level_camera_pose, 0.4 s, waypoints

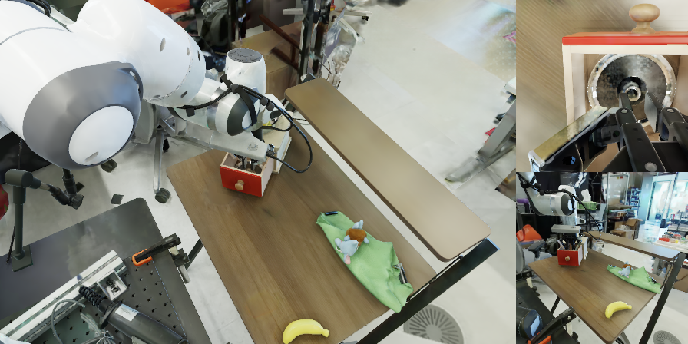R -25 752 632, 0 100 0, -95 0 31, 22. Camera 807, 0 78 63, 100 0 0
R494688408500600500405500531022

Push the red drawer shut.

R493669406500600501405500531000
